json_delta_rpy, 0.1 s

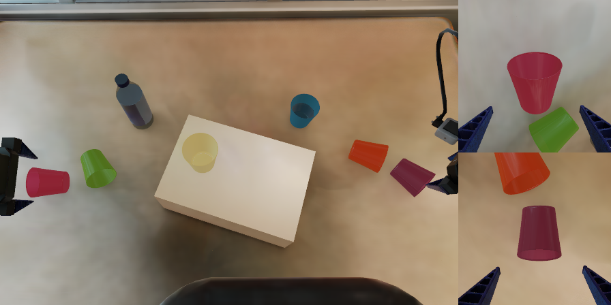R 386 -500 127, 16 15 -98, 69 -73 0, 95. L 389 478 103, 20 -4 -98, 98 0 21, 103. Camera 147 3 850, 38 -1 -93, -2 -100 0

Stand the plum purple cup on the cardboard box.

{"right": {"position": {"x": 1.3, "y": 0.7, "z": -5.5}, "rotation": {"roll": -0.1, "pitch": -0.1, "yaw": -0.1}, "grip": 1.00}}
